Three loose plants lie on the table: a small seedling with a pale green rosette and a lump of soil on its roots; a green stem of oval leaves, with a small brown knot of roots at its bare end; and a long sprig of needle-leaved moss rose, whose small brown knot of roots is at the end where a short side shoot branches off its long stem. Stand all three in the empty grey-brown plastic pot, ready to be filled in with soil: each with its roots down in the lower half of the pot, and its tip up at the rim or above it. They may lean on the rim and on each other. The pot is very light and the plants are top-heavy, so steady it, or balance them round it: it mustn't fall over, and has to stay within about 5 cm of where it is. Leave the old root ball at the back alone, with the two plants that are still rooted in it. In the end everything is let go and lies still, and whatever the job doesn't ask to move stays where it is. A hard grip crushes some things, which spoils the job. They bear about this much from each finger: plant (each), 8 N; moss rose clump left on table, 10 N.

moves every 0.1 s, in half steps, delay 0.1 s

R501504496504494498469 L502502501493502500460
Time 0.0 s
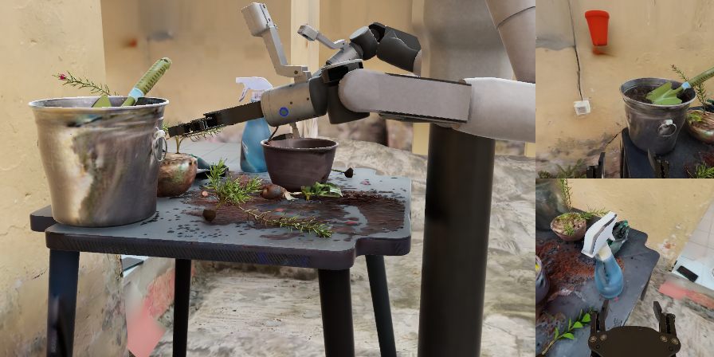C512 R512537693423559478473500596070e625519663 L465533509409525533534501594071e606523497

R503506492508488499469 L506504502487506498460
R506512487514478498479e526464543 L509504504475512497468
R510518483518470496495e531450556 L513506506466514496487
R513524482523468492500 L514506508465514494500
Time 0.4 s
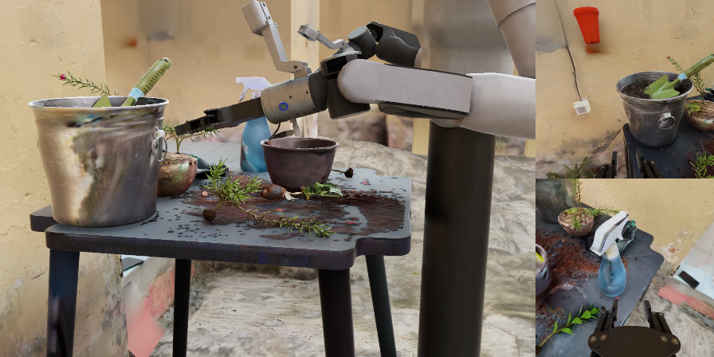C512 R512538691425561474462493592040e627516667 L466533509411530534539512591029e606522493

R511522481522468493500 L516508509465516494500
R510518480519468494500e512450553 L514508508465516494500
R510518483519468494500e513440558 L515508506465516494500
R513522482522468493500 L514508508466516496500
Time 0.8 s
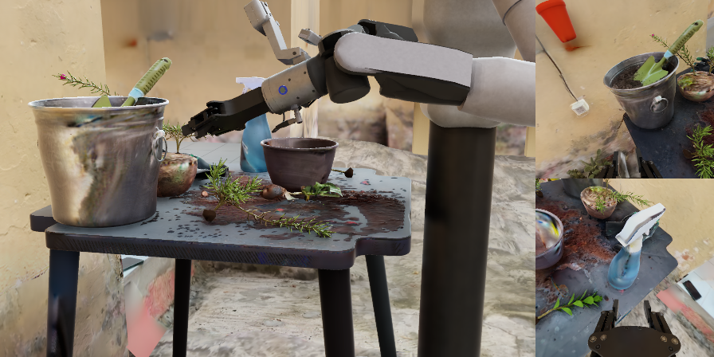C512 R513541687434567467442482580040e630508676 L469534510416542533548533581027e606516484

R513522482522470493500 L514508508466518496500
R511520481521468495500e497448545 L516508509466518496500
R510518480521468495500e494440550 L515508506466518496500
R513522482520468492500 L517510507467520494500
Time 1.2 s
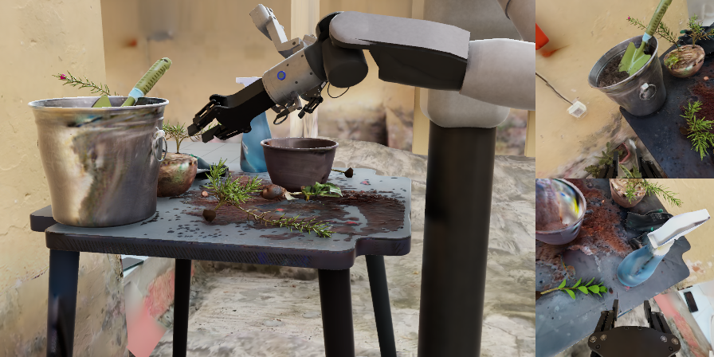C512 R515544684443574464426473562040e630499685 L471536511421552532558549565027e604510475

R513520482522468493500 L515508506467522494500
R510518483521468495500 L515508506467522494500
R510516480521468495500e479448537 L514508505467522494500
R510516480521468495500e477442540 L515508506469522492500
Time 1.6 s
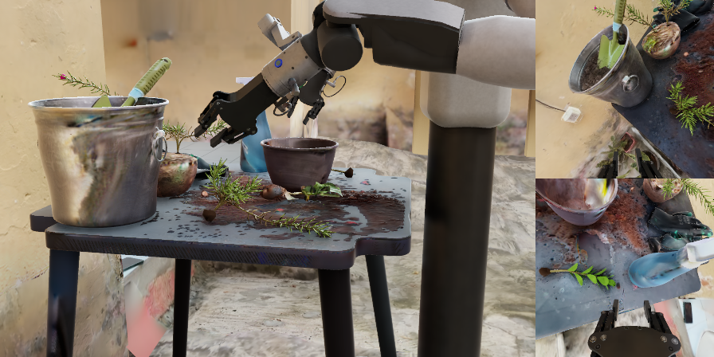C512 R517548680453581464414468539040e627491691 L474537512428562530568559543027e600502467

R513518478522466493500 L514506505470524494500
R512520479522468493500 L511504505472524495500
R510518480521468495500 L511504505470524494500
R508516479520468497500 L513504506470526494500
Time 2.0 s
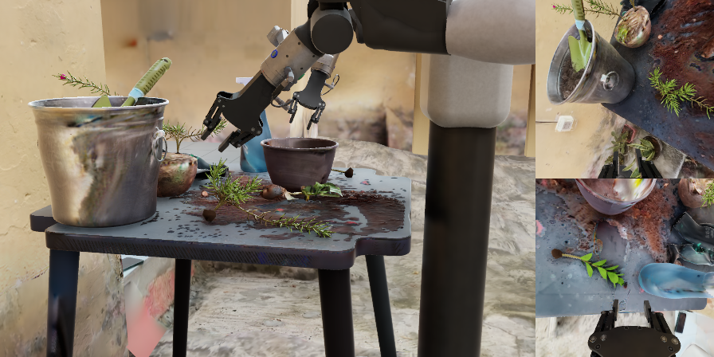C512 R519551676464588468407467514040e622481697 L477539513436572527576562518027e594493460

R507514480520468497500e463450525 L513502506473528493500
R507514480521466495500e457446526 L512504504473528493500
R513518482522466493500 L510504503475528494500
R510516480521468495500 L510504503476528493500
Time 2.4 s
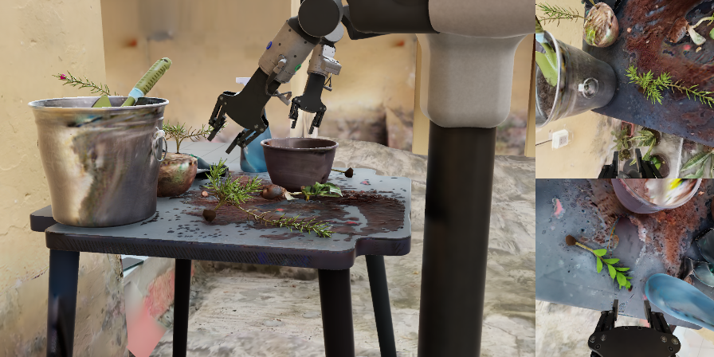C512 R520554673473593473406469488040e614473702 L480540514444580524580559491027e587484456

R507514480521468495500 L510504500476528493500
R508514481521466495500 L509502501476530493500
R510514483522466496500 L510504503477530494500
R510516483522466496500 L508502503480530493500
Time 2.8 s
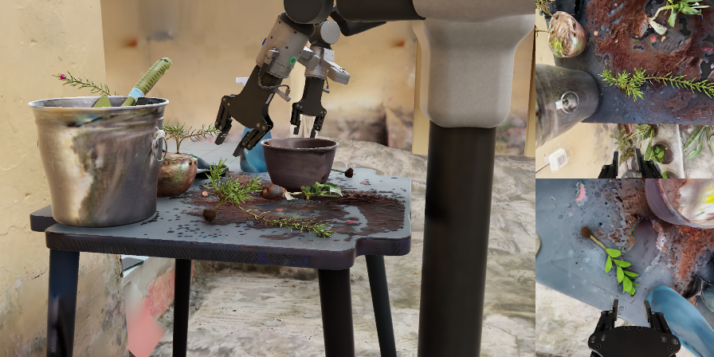C512 R521557669480596482410475463040e604462704 L483542515454587521579550465027e581480455

R513518482522466493500 L508502503480530490500
R514518483522466493500 L507500505481528492500
R513518482522466493500 L506500509483530493500e468502507
R511516481518470496500 L507502505483528493500e469496505
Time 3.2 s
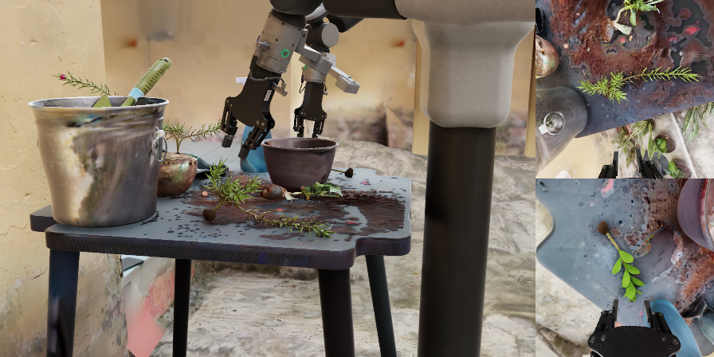C512 R523560665487599494422486439040e588449703 L486543516466592516570537439027e575482456

R509512484515474496500e455490490 L504500501485524494500
R508510486512480496500e470504494 L503500502488518496500
R503506490507488497500 L500500503494510498500
R504506491507490497500 L502500504495510497500e484482498
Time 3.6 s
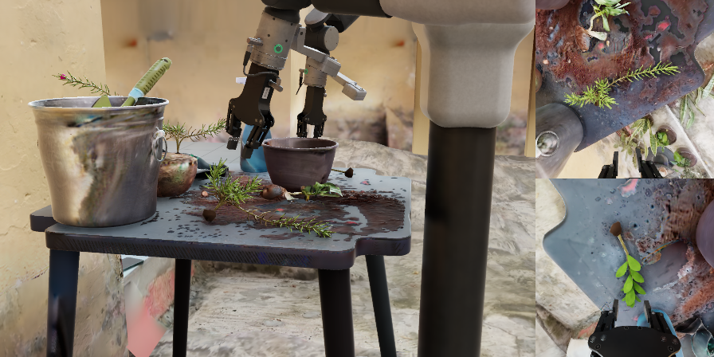C512 R524562663489599501432493427040e580446701 L487543516471595512563529427027e571482457

R503506492508488499500 L503502502493512495500e480478498
R504508491508484499500e485512497 L501500498490514497500
R504508491508484499500e488518499 L503500500491514496500
R505508489507490497500 L503502502493510495500
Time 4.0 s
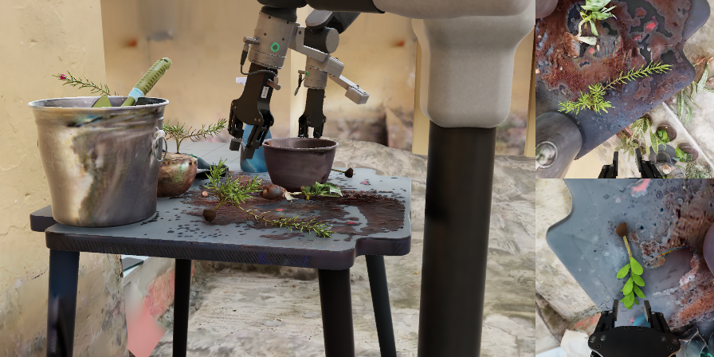C512 R524563662490599506438498422040e577447700 L488544516474596510557523421027e568480458

R505504493504496498500 Le491486499
Re503508502 Le495482497
Re508508503 L496498495
hold
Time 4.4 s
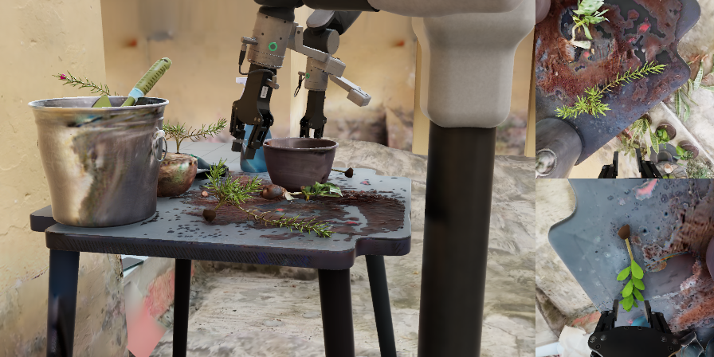C512 R525564661490599508440500420040e576448700 L489544517476597509555521419027e566479458

hold
hold
hold
hold
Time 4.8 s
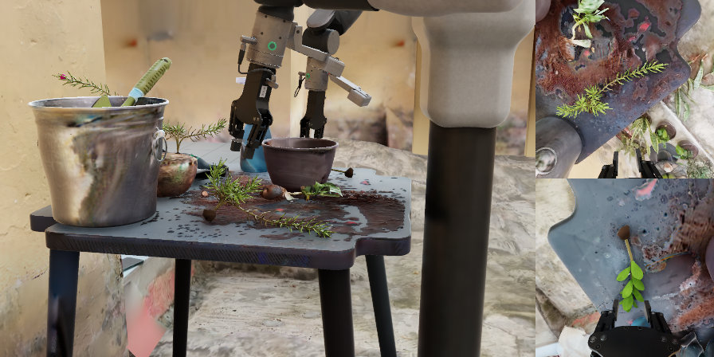C512 R525564661490599508440500420040e576448700 L488544517476597508555521419027e566479458

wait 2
R497514500
R496530502499498502500
R495542504
R497544505
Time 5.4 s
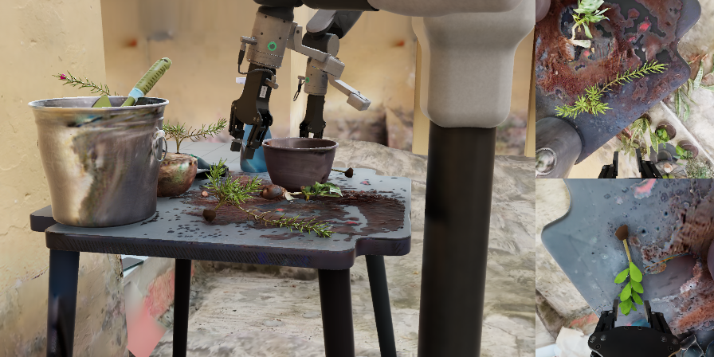C512 R524568661489599506441499420040e573450700 L488544517476597508555521419027e566479458

R497540505e479522495
R495530504e488520496
R499524502
R499520502
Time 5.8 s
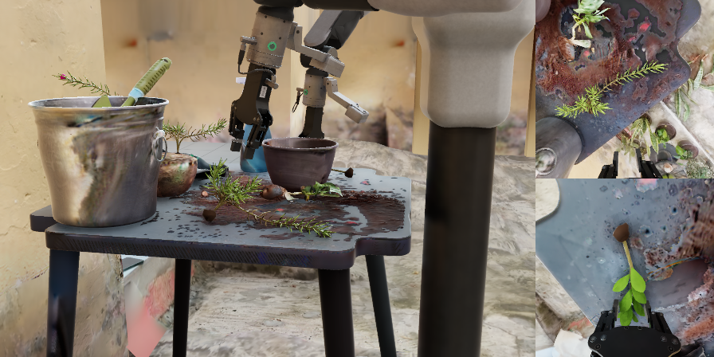C512 R524575661490599507441499420040e570453699 L488544517476597508555521419027e566479458

R496518502
R496514502
R496512502
R496512502
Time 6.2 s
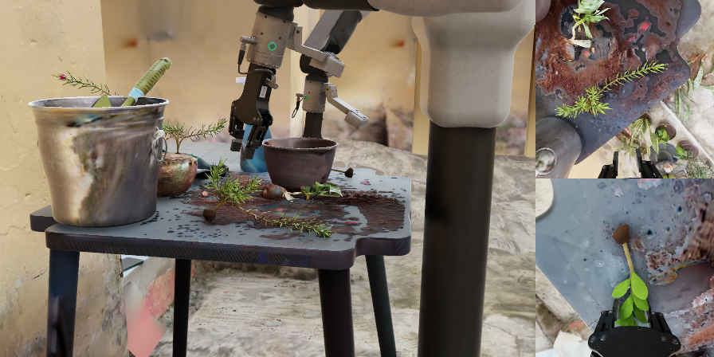C512 R523578661490599507441499420040e568454698 L488544517476597508555521419027e566479458

R496512502
R496510499
R496506499
hold
